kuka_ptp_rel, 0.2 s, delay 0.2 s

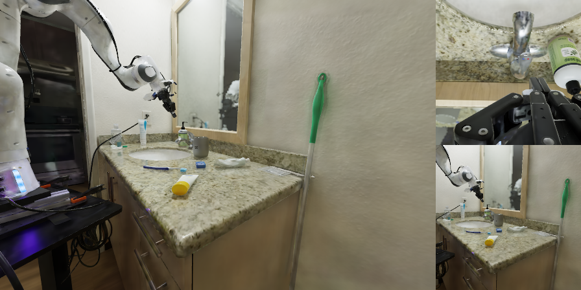R joints -8 6 -3 -122 -18 157 27, 658 -136 226, 45 -21 -87, 43 90 0, 0. Camera -185 -800 201, 91 39 -15, 40 -92 3

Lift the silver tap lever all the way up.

PTP_REL {A1 -0.04, A2 3.38, A3 -0.58, A4 -1.02, A5 -2.87, A6 4.34, A7 2.84}
GRIP(0.0)
